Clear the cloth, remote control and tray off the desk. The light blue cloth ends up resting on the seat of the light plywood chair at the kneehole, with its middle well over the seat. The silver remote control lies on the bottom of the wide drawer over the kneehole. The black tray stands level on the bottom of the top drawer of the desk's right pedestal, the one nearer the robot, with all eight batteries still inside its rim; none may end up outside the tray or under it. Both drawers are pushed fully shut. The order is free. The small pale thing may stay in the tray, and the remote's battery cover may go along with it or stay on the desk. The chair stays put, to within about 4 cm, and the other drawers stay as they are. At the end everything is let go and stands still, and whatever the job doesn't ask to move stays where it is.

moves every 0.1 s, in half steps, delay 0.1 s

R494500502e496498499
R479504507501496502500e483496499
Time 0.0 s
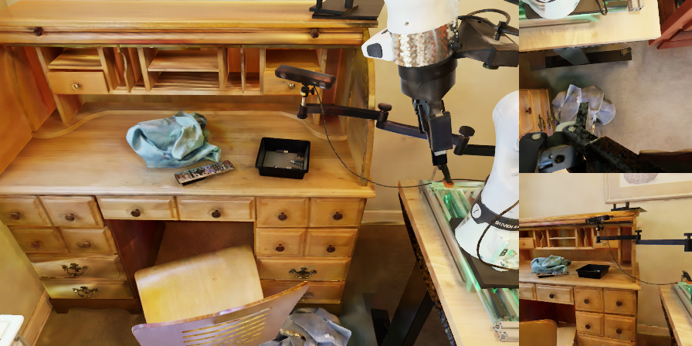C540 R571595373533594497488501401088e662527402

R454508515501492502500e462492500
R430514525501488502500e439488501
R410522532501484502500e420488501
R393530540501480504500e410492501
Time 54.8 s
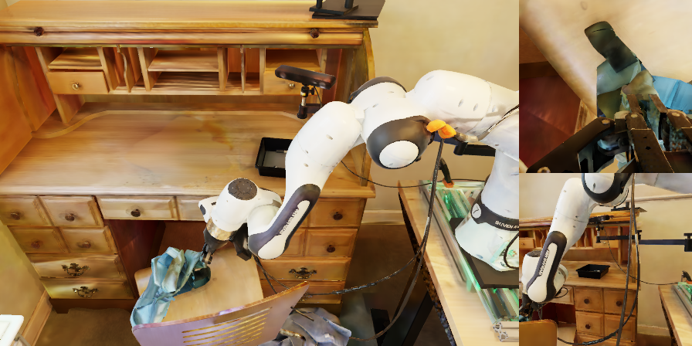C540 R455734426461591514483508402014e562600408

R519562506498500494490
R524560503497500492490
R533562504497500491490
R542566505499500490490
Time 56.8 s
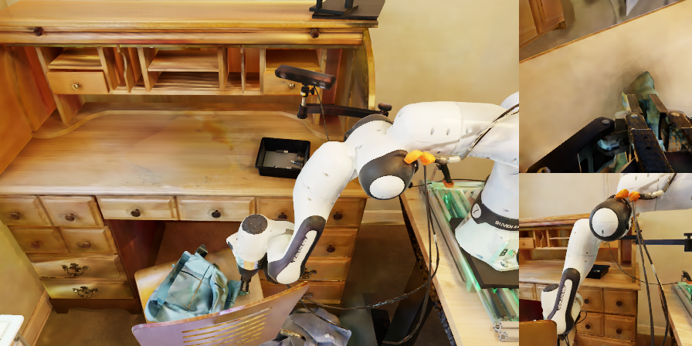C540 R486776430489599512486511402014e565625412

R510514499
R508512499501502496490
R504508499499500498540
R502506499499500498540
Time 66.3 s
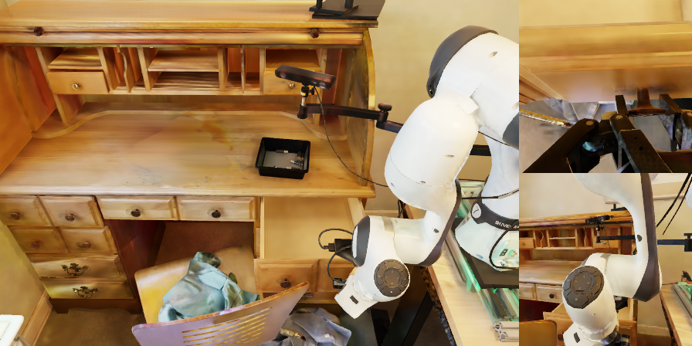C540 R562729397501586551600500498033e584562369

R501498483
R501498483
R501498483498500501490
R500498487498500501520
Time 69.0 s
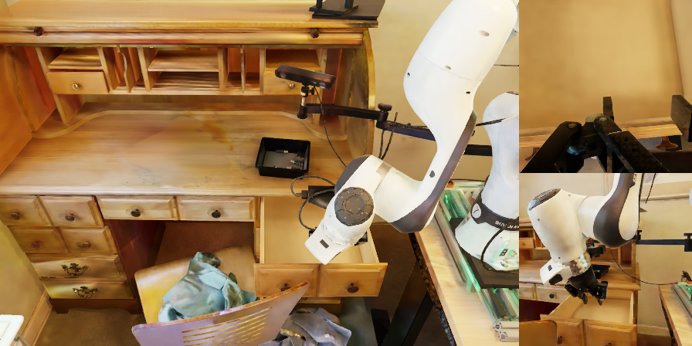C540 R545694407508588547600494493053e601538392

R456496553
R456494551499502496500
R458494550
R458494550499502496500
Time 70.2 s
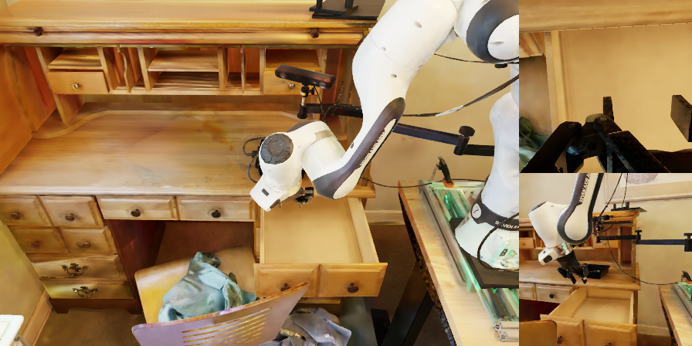C540 R519690441516589543599488489053e589545403

R456494553497502497500
R461494555
R462492557499502496500
R467490558499502498484
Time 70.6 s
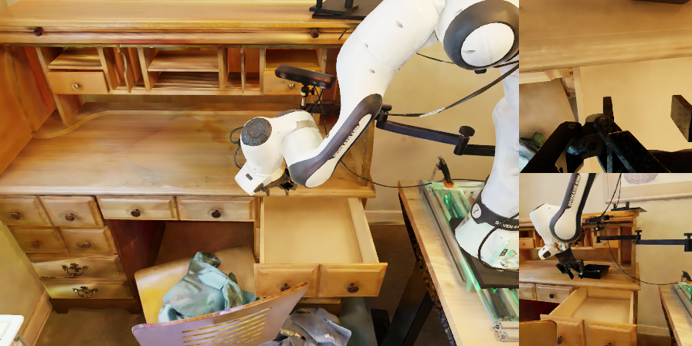C540 R511688452518589542598486487053e585549407

R468490555499502498484
R472488560497502499487
R474486561
R477486563499500498500
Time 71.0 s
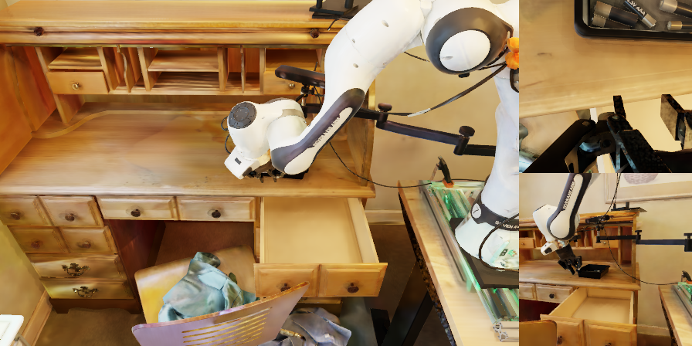C540 R505685465519589541598485486037e582553411

R480484561499500496500
R480484561
R479482564
R484486558500502500500
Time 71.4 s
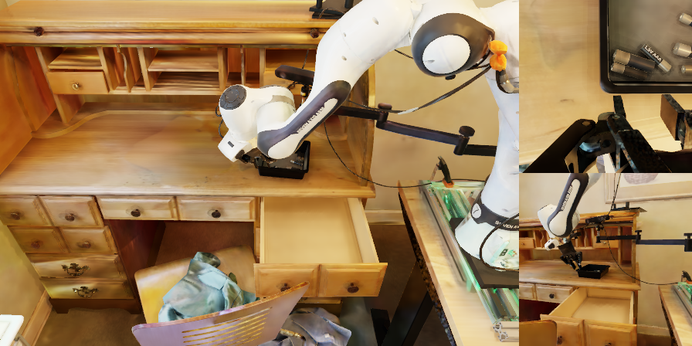C540 R501681478521589540598484486037e580556416

R487490549
R489492537
R494494519
R495496516
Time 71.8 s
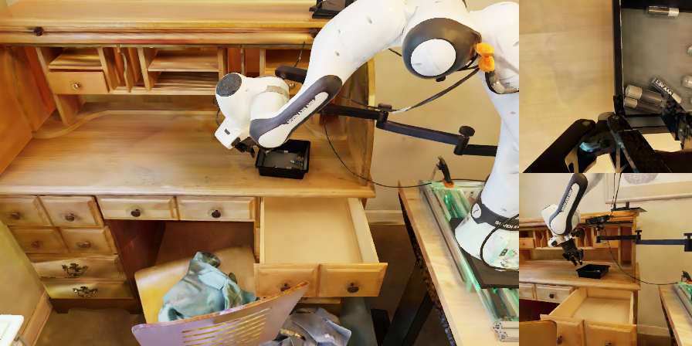C540 R499679487521589540597484485037e579559420

R494496519499500498500
R493494523
R494496519
R496496512
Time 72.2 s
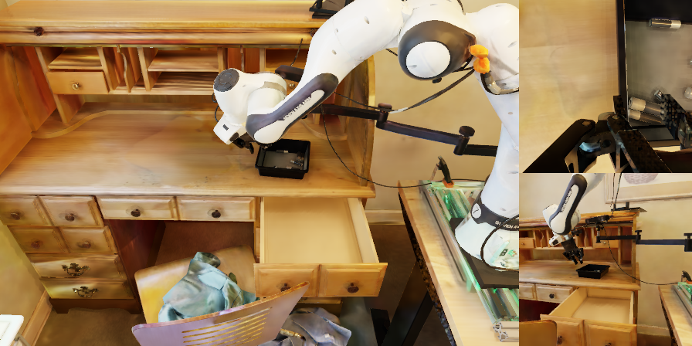C540 R498678491522589539597483485037e578561422

R496498514
R495498516
R495498516
R496498508
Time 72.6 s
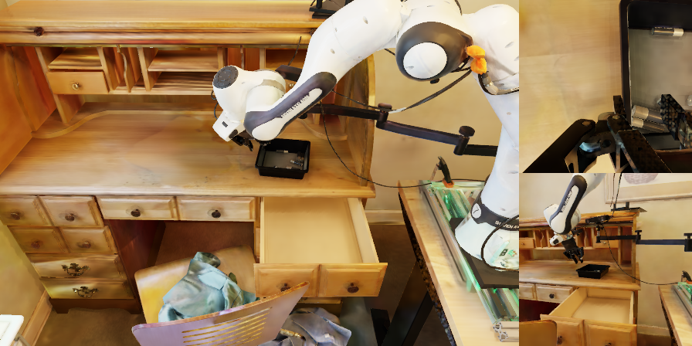C540 R497678493522589539597483485037e578561423

hold
hold
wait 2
R504516511
R508532518
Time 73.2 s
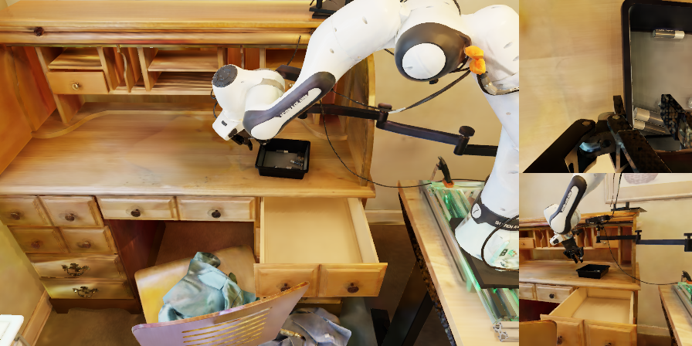C540 R497678494522589539597483485037e577562423

R510542524
R508538523
R507532521
R508534523
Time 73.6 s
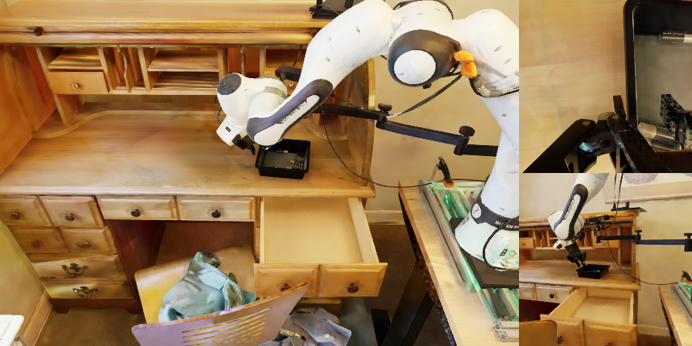C540 R499685498522589539597483485037e576566426

R508536523
R507532521
R503520514
R500506506500500500463
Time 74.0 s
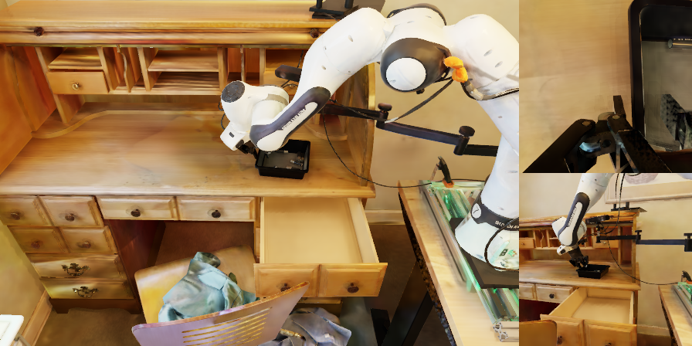C540 R501693502522589539597483485037e574570428

R499498503500500500463
R500498500500500500465
R500500500500500500475
R500500500500500500484
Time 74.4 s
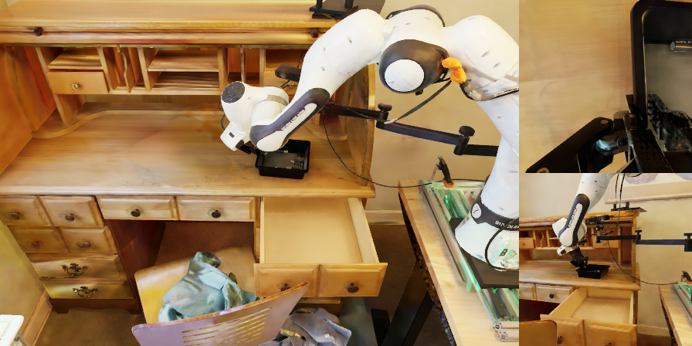C540 R501693503522589539597483485011e574570428

R500500500500500500494
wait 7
R498490494
R494478489
R493468485
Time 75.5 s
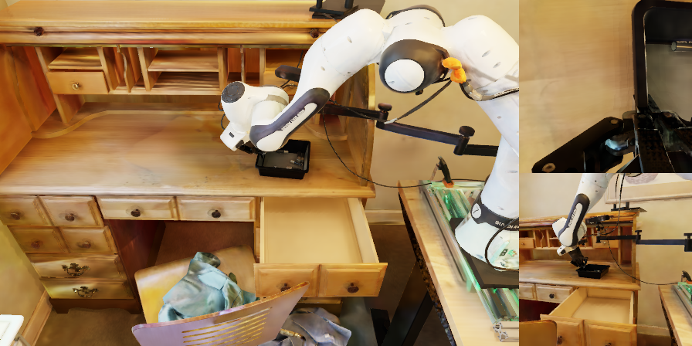C540 R500692502522589539597483485004e574570428

R496466487
R499484492
R501496497
hold
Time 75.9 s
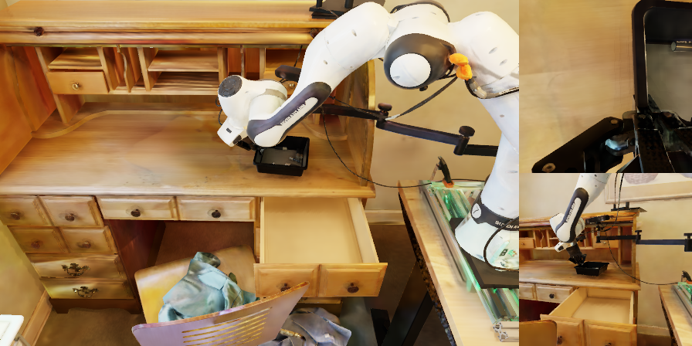C540 R499688500522589539597483485004e575567427

hold
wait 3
R499498473
R499498446500496500497
R501496426
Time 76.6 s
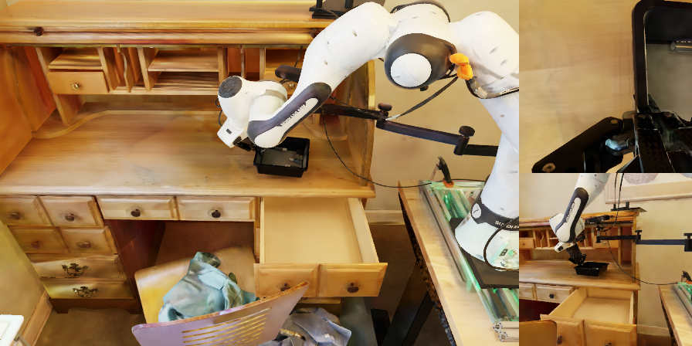C540 R499688497522590539597483485004e575567426

R502496432502496499497
R504498442500496500497
R504500437500496500497
R510498435500496500497
